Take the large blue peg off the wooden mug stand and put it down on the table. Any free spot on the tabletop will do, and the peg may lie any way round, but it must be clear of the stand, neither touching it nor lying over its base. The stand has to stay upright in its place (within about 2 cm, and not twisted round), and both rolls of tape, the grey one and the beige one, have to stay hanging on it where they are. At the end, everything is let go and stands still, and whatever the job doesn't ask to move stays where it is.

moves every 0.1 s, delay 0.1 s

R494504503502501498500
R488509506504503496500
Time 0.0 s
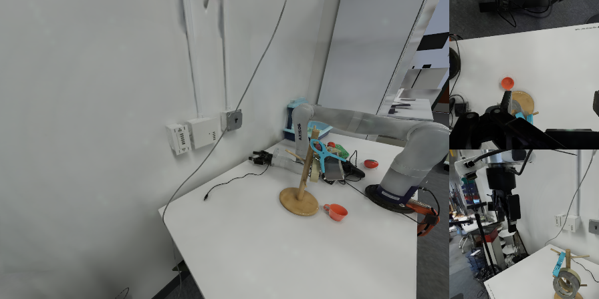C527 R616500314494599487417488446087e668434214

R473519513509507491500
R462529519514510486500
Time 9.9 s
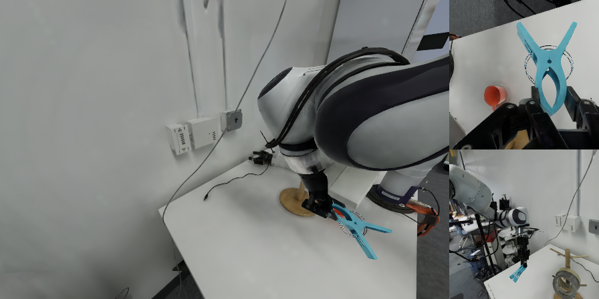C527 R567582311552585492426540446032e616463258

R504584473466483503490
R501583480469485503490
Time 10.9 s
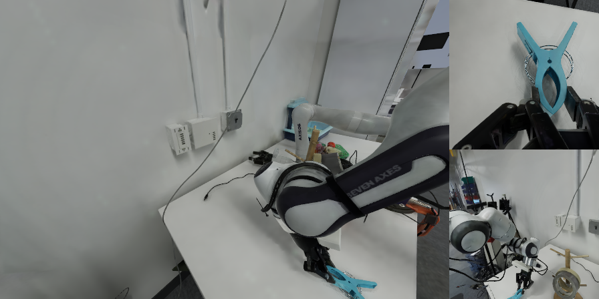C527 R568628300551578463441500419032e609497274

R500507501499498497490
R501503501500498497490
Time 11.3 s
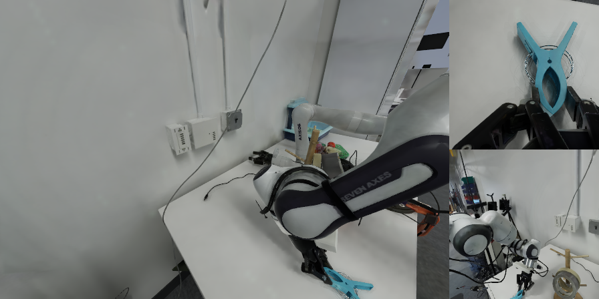C527 R568631300550578462441499420032e609500275

R502499500500498497490
R502499500500498497490
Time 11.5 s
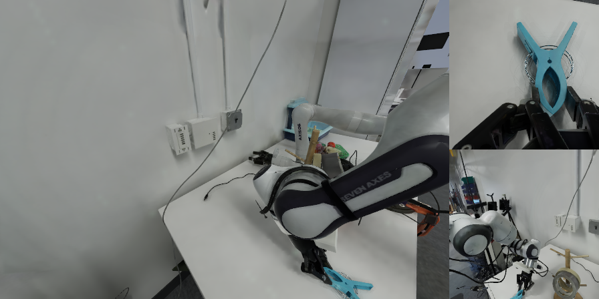C527 R568631300550578462441499420032e608500275

R502499500500498497490
R502500501500498497490
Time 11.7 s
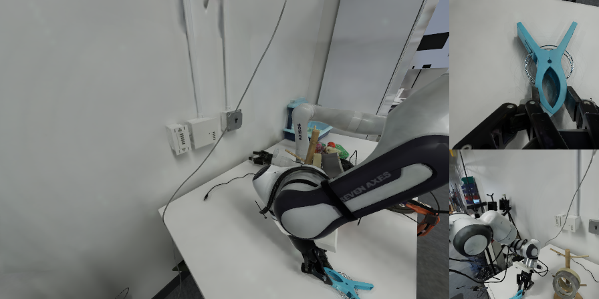C527 R568630299551577462441499419032e608500274

R502501502
R503502503
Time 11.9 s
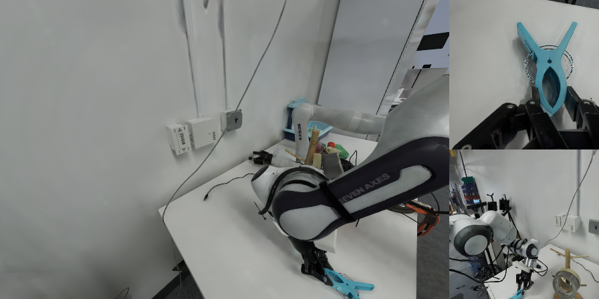C527 R568630299552576462441500419032e608501274

R502501504
R502500503
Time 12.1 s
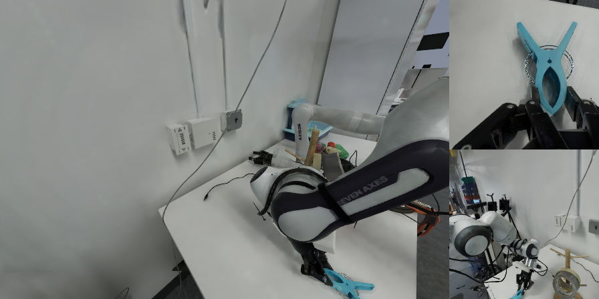C527 R568631299553576462442500419032e607501274

R502499502
hold
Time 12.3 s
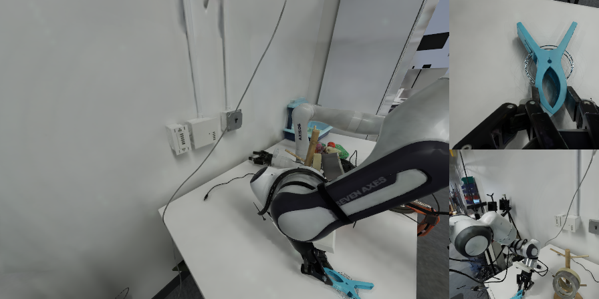C527 R568631300553576462442500419032e607502274

hold
hold
hold
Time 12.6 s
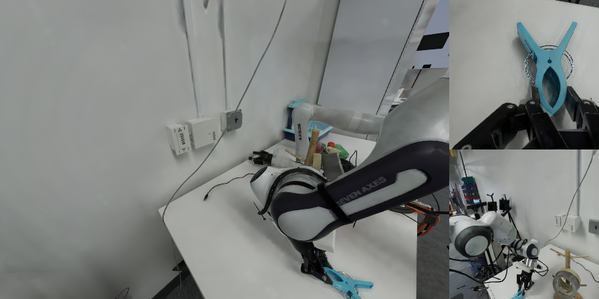C527 R568631300553576463442500418032e607502274

hold
hold
R500499499500500500520
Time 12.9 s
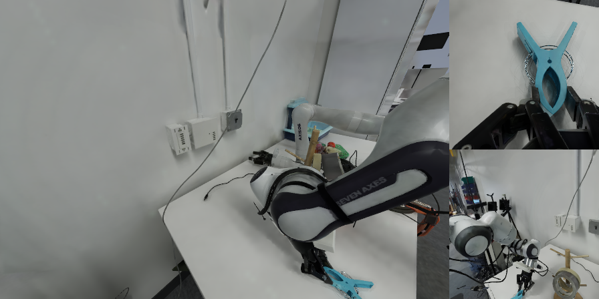C527 R568631300553576463442501418032e607502274

R500499499500500500520
R500499499500500500520
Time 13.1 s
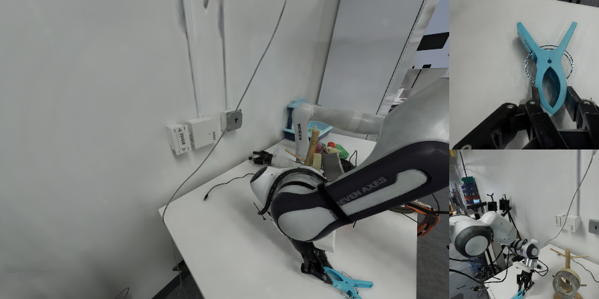C527 R568631300553576463442501418036e607502274

R500499499500500501513
hold
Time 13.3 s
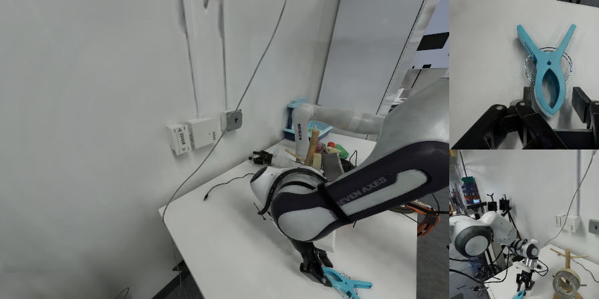C527 R568631300553576463442501418051e607502274

hold
hold
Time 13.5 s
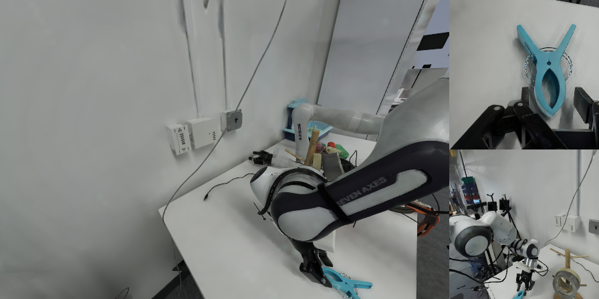C527 R568631300553576463442501418053e607502274

hold
hold
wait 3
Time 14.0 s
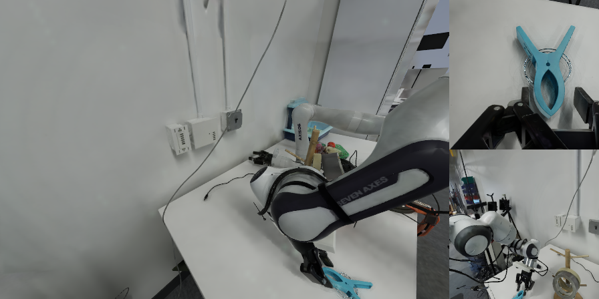C527 R568630300554576463442501418053e607501274

R499495501500500500513
R498490502500500500513
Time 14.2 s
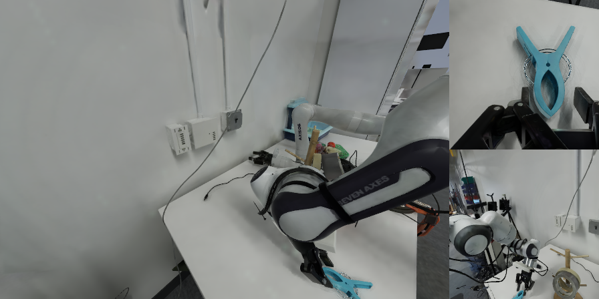C527 R568630300553576463442500418054e607501274

R495476504500500500523
R493463504500500500514
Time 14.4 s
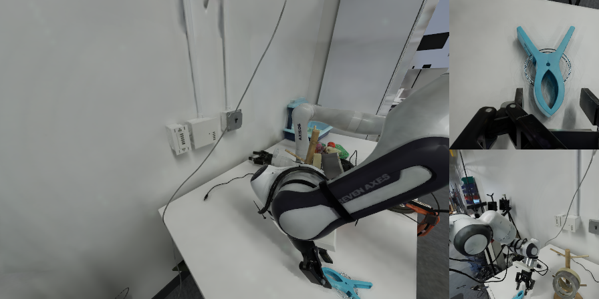C527 R568629300553577463442500418065e607500274

R492452504499500499522
R492446504499501499513
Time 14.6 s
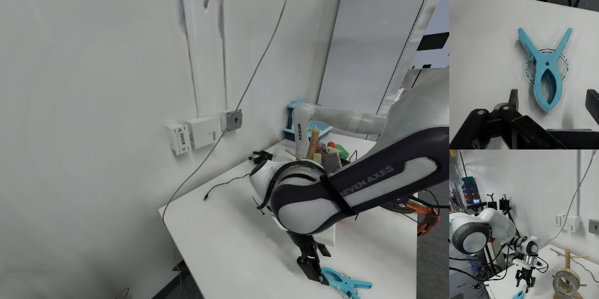C527 R566625302553577464443501418077e608497273

R494454502498501499509
R496464499
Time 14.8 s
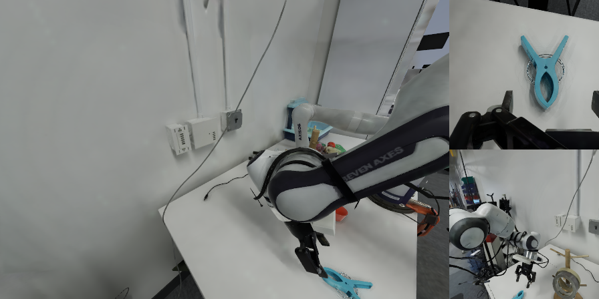C527 R565617303553577465443502418086e608494272

R498480496497502499500
R500491493497502499500
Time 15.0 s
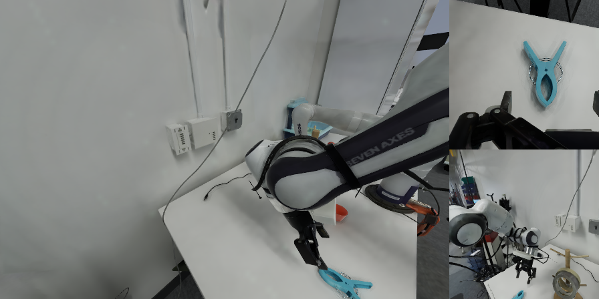C527 R564611305553578466444502417087e609491272

R500498492497502499500
R500500492497502499500
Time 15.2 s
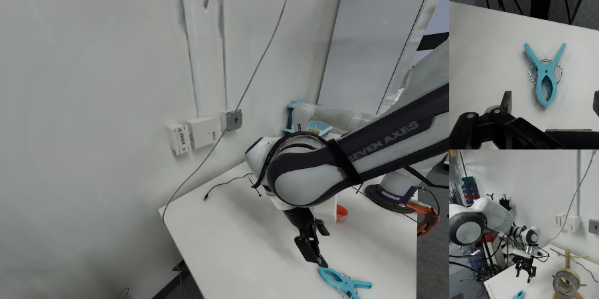C527 R564610305553577466444502417087e609490272

R499499493497502499500
R498498494497502500500
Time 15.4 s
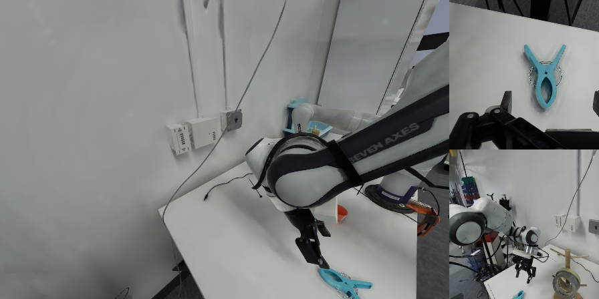C527 R565610304554577466444502417087e609490272

R498498495498502500500
R498499498
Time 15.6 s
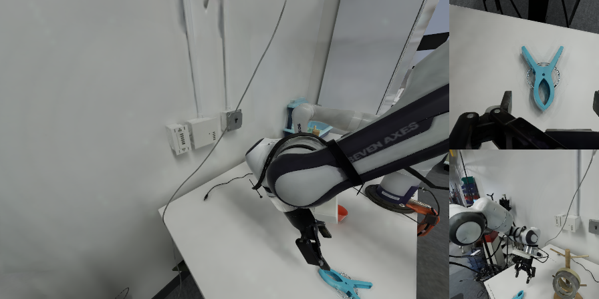C527 R565610303553577464443501418087e609490272

hold
hold
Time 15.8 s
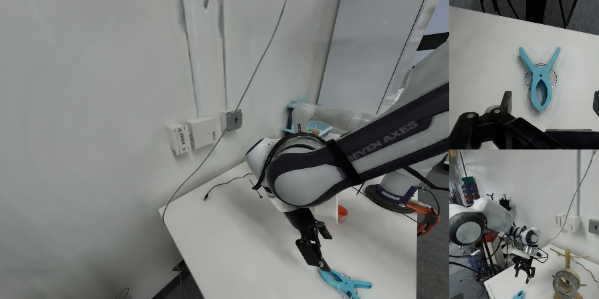C527 R565610302553576463443501418087e609490272

R499500502
R499500502
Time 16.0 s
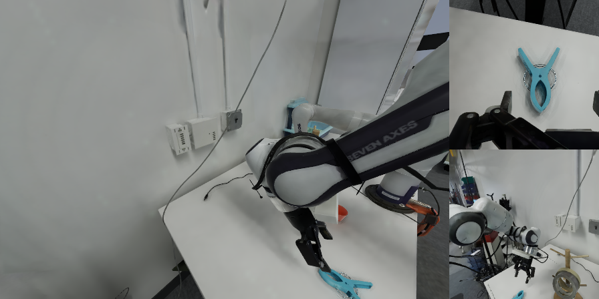C527 R565610302553576463442500418087e609490272

R499500502
hold
hold
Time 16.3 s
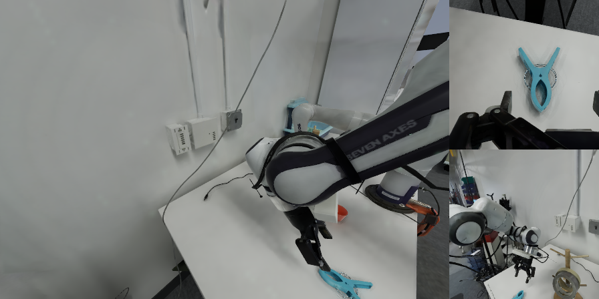C527 R564610302553576463442500418087e609490272

hold
hold
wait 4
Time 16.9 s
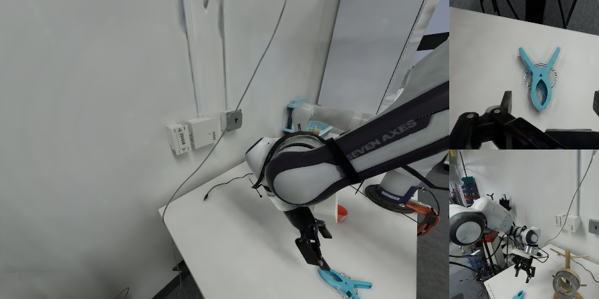C527 R564610303553576463442501418087e609490271

hold
hold
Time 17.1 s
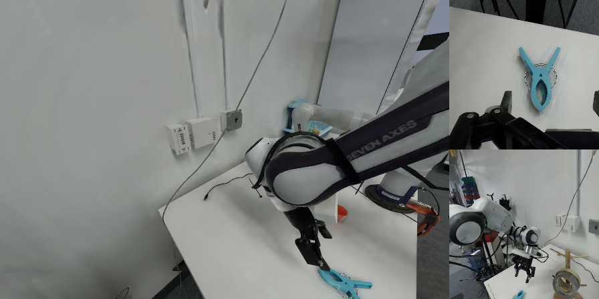C527 R564610302553576463442501418087e609490271

hold
hold
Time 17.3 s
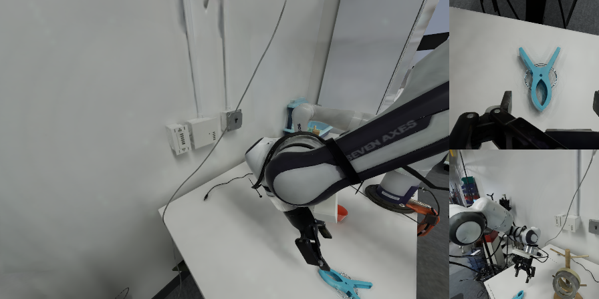C527 R564610303553576463442501418087e609490271

hold
hold
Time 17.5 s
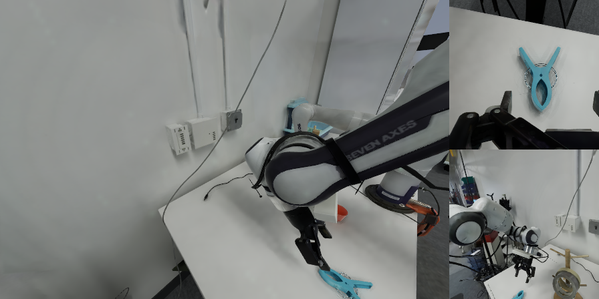C527 R564610303553576463442501418087e609490271

hold
hold
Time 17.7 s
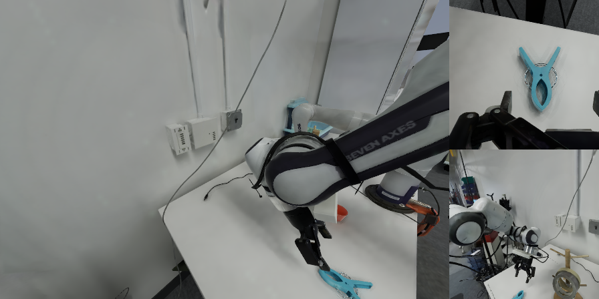C527 R564610303553576463442501418087e609490271

done
